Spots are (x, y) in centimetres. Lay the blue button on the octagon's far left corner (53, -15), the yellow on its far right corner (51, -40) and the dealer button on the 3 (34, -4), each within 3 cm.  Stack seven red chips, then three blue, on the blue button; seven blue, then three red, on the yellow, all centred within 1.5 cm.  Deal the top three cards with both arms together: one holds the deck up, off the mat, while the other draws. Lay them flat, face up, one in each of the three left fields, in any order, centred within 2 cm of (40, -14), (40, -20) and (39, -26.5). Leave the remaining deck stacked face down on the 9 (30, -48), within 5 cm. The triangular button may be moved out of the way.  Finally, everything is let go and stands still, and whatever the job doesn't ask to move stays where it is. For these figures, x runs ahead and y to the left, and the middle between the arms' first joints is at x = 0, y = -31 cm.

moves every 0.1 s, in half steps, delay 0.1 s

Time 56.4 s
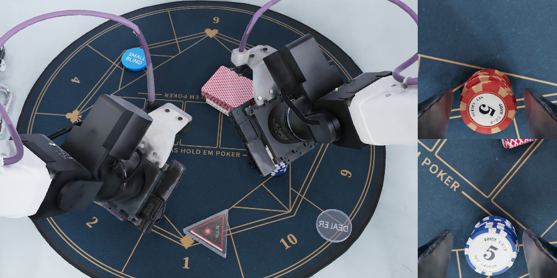C556 R525680362465582545581502559058 L480681340535582545579500439058

R503502500
hold
hold
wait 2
R500498503501500498460 L500500500499502502460
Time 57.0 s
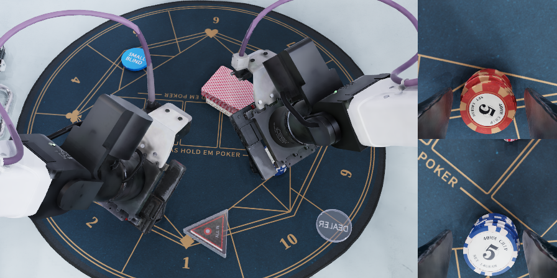C556 R526682361466583544581502558058 L480681340535582545579500439058

R502498501501500498460 L500500500499502502460
R500498500501500498460 L500500500500502500460
R500498500500500500461 L501500498500502500461
R500498500500500500461 L501498498500502500461
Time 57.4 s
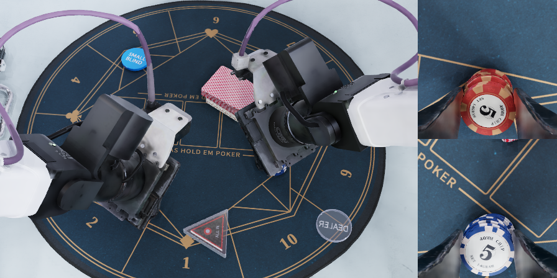C556 R526681361467583544581502558039 L480681340535582545579500439040

R500498500500500500461 L501498498500502500461
R499490502502500501490 L502492501
R497484503503500503490 L503486503503500497490
R495456506509500505490 L506462508509500492490
R492428509513500509490 L511438512516500487490
R492394512518500513490 L510418540519496484490
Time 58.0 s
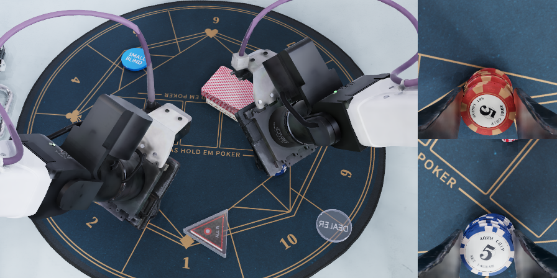C556 R526681361467583544581501558039 L480680340535582545579500439040

R488364516523500517490 L510406572520492483490
R492374540520504514490 L504426596513490488490
R496400563514506512490 L500446608509488492490
R504430578508510507490 L498474604504490495490
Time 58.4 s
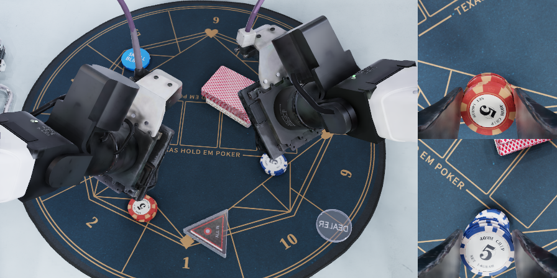C556 R525669362464579549581501558039 L480671347537577552582500443040

R513464556500508503490 L501486567
R520490559494508498490 L502482568503498497490
R521500565491508498490 L504474575505496497490
R519496588493510499490 L503470598505494497490
